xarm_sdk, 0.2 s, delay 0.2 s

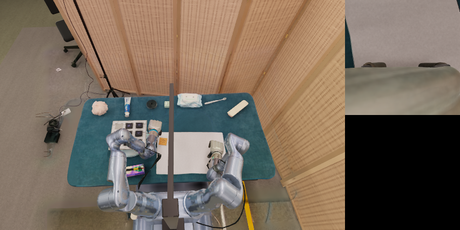R 337 -251 83, 12 46 -88, 97 -25 0, 57, tips -21 88 126, -35 133 145, -32 80 87, -47 77 77, -62 78 66. L 474 83 115, -1 -12 -99, 98 -19 2, 40, tips 0 89 122, 17 126 143, 24 77 98, 36 78 78, 52 78 69. Camera -129 -8 1287, 53 -1 -85, -3 -100 -1
right.set_servo_cartesian([336.8, -251.2, 82.5, -179.8, -28.2, 75.4])
right.set_gripper_position(468)
right.move_thumb(-21.4, 88.0, 126.2)
right.move_index(-35.3, 132.8, 145.3)
right.move_middle(-32.1, 80.1, 87.3)
right.move_ring(-46.8, 77.1, 77.1)
right.move_little(-61.7, 78.0, 66.5)
left.set_servo_cartesian([474.3, 83.4, 114.8, 179.0, 7.1, 79.0])
left.set_gripper_position(349)
left.move_thumb(0.2, 89.1, 122.2)
left.move_index(17.5, 125.8, 142.7)
left.move_middle(24.3, 76.8, 98.1)
left.move_ring(36.3, 77.7, 78.5)
left.move_little(52.0, 77.9, 69.5)

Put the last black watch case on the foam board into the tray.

right.set_servo_cartesian([337.0, -251.0, 82.6, -179.8, -28.2, 75.3])
right.set_gripper_position(501)
right.move_index(-35.3, 132.0, 145.2)
left.set_servo_cartesian([489.4, 142.7, 132.9, 179.0, 7.1, 80.5])
left.set_gripper_position(196)
left.move_thumb(0.3, 88.4, 123.0)
left.move_index(17.4, 126.6, 142.8)
left.move_ring(36.2, 77.7, 78.4)
